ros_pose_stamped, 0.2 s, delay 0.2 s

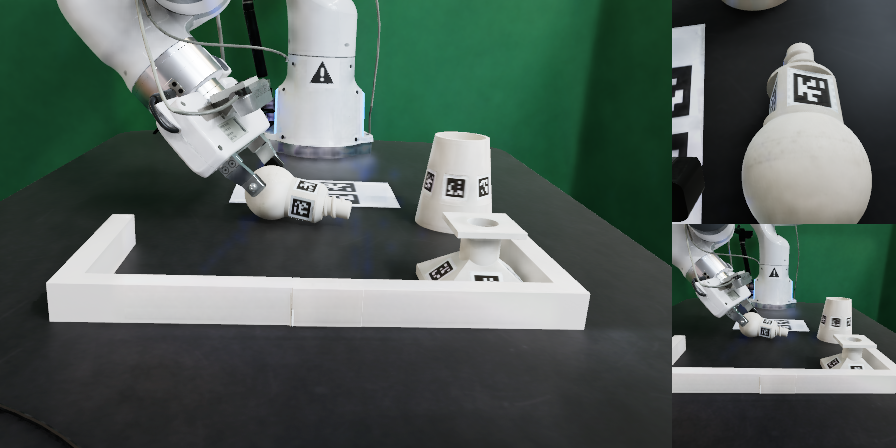R 392 -84 51, 13 70 -70, 98 -21 -2, 79. Camera 1092 -71 212, -95 9 -30, 8 100 5
pose: {position: {x: 0.3922, y: -0.0841, z: 0.0513}, orientation: {x: -0.719, y: -0.579, z: -0.293, w: 0.249}}
gripper: {position: 0.0792}

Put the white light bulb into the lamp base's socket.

pose: {position: {x: 0.3965, y: -0.0782, z: 0.0350}, orientation: {x: -0.723, y: -0.576, z: -0.298, w: 0.237}}
gripper: {position: 0.0798}
